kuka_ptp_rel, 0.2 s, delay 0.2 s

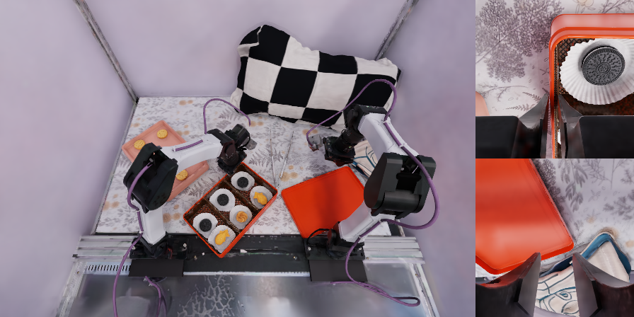R joints -8 98 77 -70 -10 -93, 302 -351 119, 2 17 -99, 100 -7 0, 37. L joints -41 110 77 -43 2 2, 286 60 55, 19 -18 -97, -69 -73 0, 8. Camera -122 12 857, 51 2 -86, 1 -100 -2

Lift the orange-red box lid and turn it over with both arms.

R: PTP_REL {A1 4.00, A2 -0.25, A3 -5.61, A4 3.28, A5 0.26, A6 -5.39}
R: GRIP(35.8)
L: PTP_REL {A1 1.93, A2 -3.21, A3 -1.24, A4 1.58, A5 5.03, A6 -3.91}
L: GRIP(28.0)
